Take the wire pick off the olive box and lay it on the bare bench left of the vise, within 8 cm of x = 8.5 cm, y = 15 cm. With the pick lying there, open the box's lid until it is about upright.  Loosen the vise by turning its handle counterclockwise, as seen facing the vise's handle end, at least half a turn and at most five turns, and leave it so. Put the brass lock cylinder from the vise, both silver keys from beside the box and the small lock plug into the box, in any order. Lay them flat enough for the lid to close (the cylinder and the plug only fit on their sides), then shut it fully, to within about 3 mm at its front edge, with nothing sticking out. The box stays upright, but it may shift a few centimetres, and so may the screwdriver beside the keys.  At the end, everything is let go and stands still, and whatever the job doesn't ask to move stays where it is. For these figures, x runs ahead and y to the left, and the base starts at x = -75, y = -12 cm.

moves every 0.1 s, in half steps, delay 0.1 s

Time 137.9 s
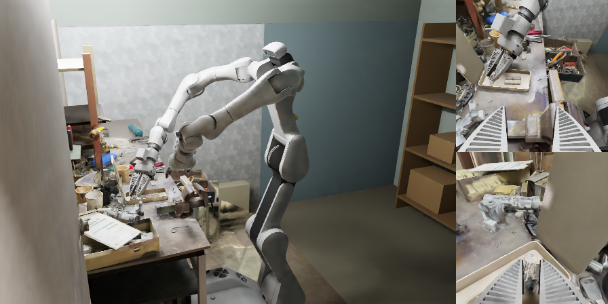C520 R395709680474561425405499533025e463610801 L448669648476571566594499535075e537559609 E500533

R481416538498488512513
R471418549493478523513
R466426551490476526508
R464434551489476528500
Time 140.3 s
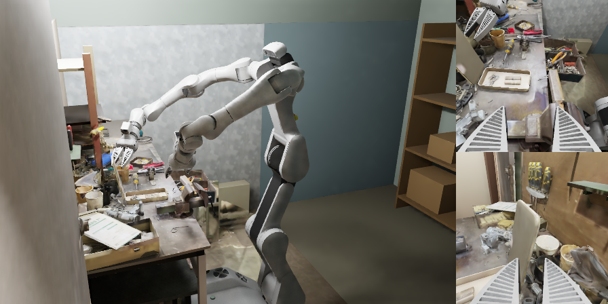C520 R375678694485544411401495514036e462612797 L448669648476571566594499535075e537559609 E500533

R499498497
hold
R496498500
hold
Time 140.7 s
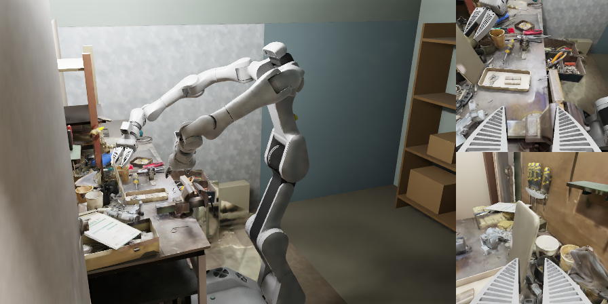C520 R375678694485544411401495514036e462612797 L448669648476571566594499535075e537559609 E500533

hold
hold
R510500474499500502500
R520500448500498504500
R530500460504492512500
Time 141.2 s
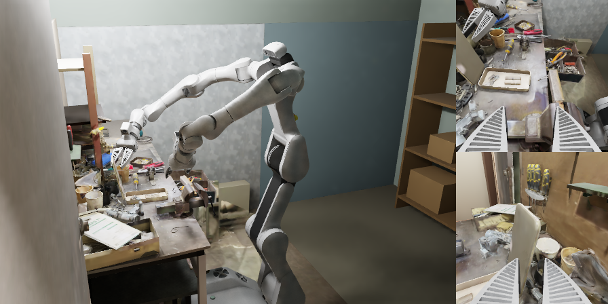C520 R376678690484543411401495515036e462612797 L448669648476571566594499535075e537559609 E500533

R532498482503488520500
R538494501504486529500
R543496512504484534500
R541490515504482536500
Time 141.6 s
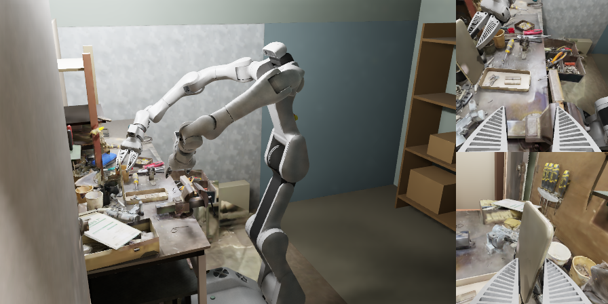C520 R384679688485544412403476505037e463608803 L448669648476571566594499535075e537559609 E500533

R539494517504482536500
R536496513504482536500
R534498511504482534500
R535502509504482534500
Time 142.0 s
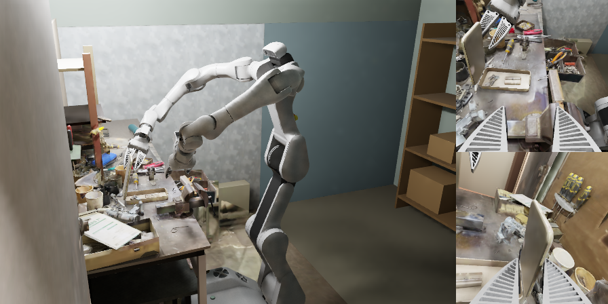C520 R391680690485544412411456493037e464605809 L448669648476571566594499535075e537559609 E500533

R536504507502482535500
R537510505502482535500
R537516505504482534500
R537520505505482532500
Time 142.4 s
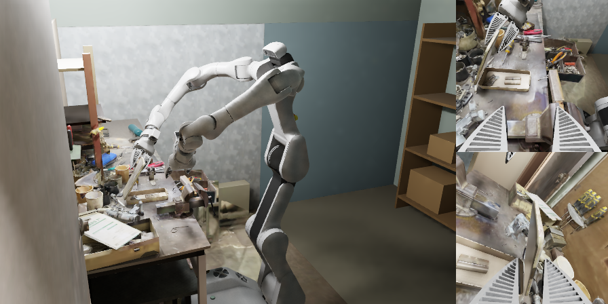C520 R398684692485543411428433480037e465604813 L448669648476571566594499535075e537559609 E500533

R537522503504482534500
R537530505504482534500
R532538506504484534500
R528542506505484532500
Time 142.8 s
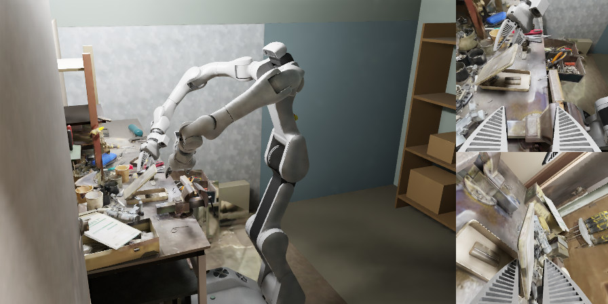C520 R405688692485542410450418470037e466604814 L448669648476571566594499535075e537559609 E500533

R529546507507484528500
R524546505505488521500
R522546504503492514500
R515544510502496507500
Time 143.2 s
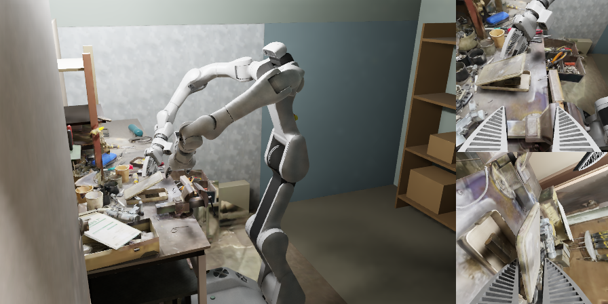C520 R409696693486542410467413464037e466606813 L448669648476571566594499535075e537559609 E500533

R510542514
R506532524
R506520530
R500494540
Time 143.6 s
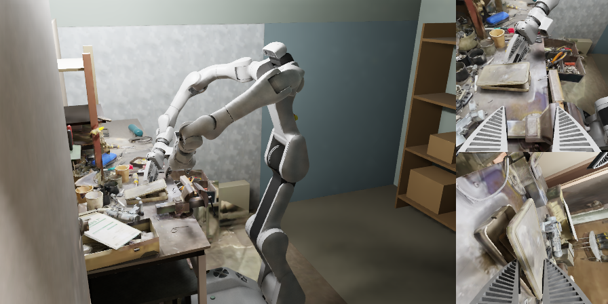C520 R408701697485542410468412464037e467607813 L448669648476571566594499535075e537559609 E500533

R497474548
R497434548
R504408546
R502402539
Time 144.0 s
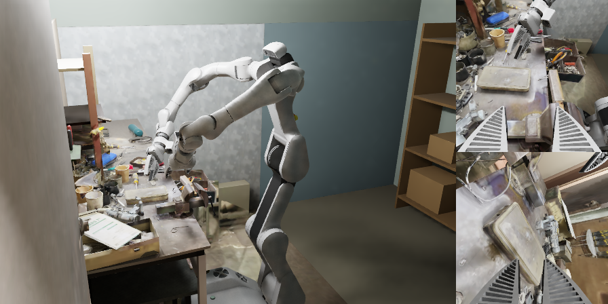C520 R408694705486543411467413463037e469603818 L448669648476571566594499535075e537559609 E500533

R502410535
R503448520
R502480507
R507502503
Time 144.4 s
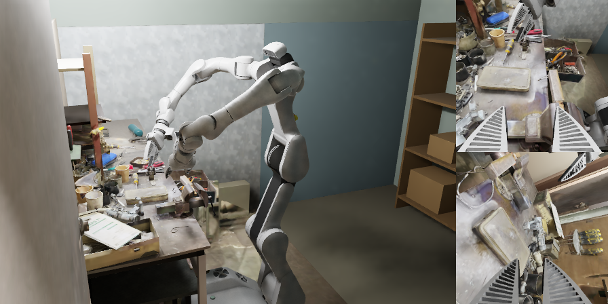C520 R407679710485542411468412464037e473595826 L448669648476571566594499535075e537559609 E500533

R510504502
R510504502
R509504504
R506502502
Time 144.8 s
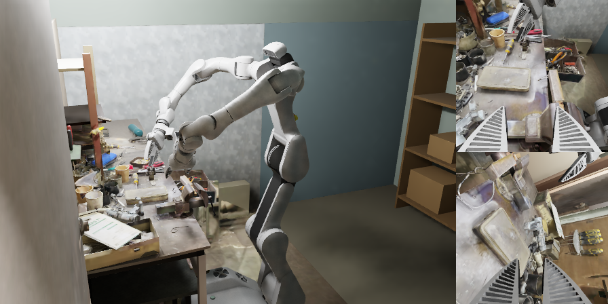C520 R408680710485542411468412464037e473595827 L448669648476571566594499535075e537559609 E500533

hold
hold
hold
hold
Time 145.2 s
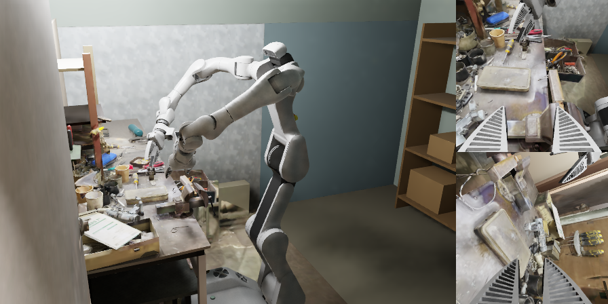C520 R408680710486542411468412464037e473595827 L448669648476571566594499535075e537559609 E500533

hold
hold
hold
hold
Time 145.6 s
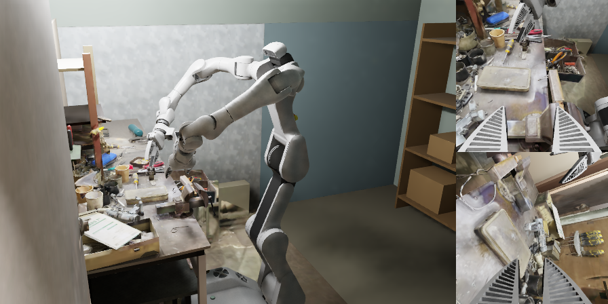C520 R408680710486542411468413464037e473595827 L448669648476571566594499535075e537559609 E500533

hold
hold
hold
hold
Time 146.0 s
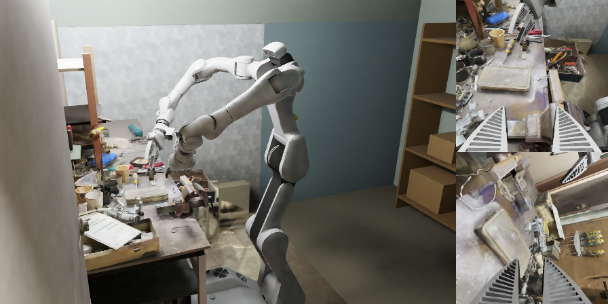C520 R408680710486542411468413464037e473595827 L448669648476571566594499535075e537559609 E500533

hold
hold
hold
hold
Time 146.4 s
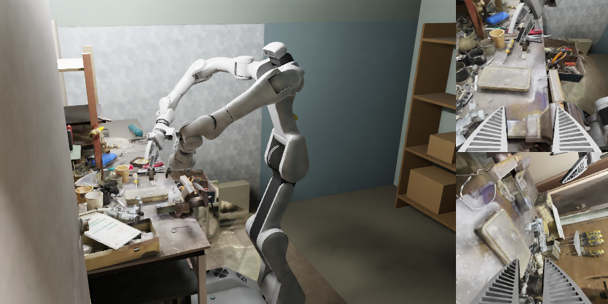C520 R408680710486542411468413464037e473595827 L448669648476571566594499535075e537559609 E500533

done
